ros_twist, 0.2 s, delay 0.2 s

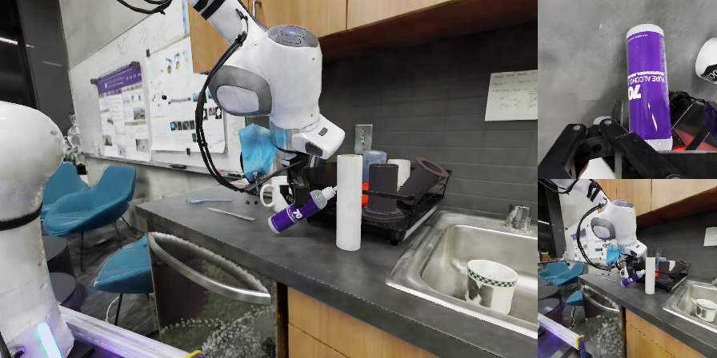R 391 -332 243, 56 16 -81, 71 41 57, 74. Camera -178 -491 394, 91 36 -19, 36 -93 -3

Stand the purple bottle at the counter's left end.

twist: {linear: {x: 0.035, y: 0.006, z: -0.058}, angular: {x: -0.02, y: 0.01, z: -0.02}}
gripper: {position: 0.074}
